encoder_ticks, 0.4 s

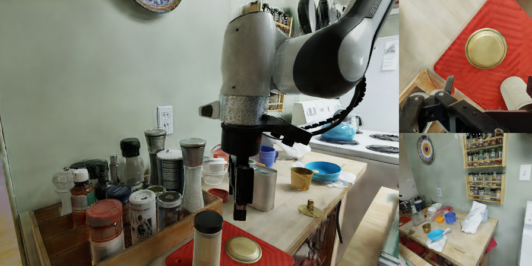R joints 31 14 27 -129 -11 142 20, 287 464 95, 0 2 -100, -71 70 1, 87. Camera 56 772 321, 73 -65 -20, -67 -75 1
2398,2212,2358,583,1920,3668,2275,87

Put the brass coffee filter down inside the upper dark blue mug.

2342,2016,2365,448,2064,3622,2125,88
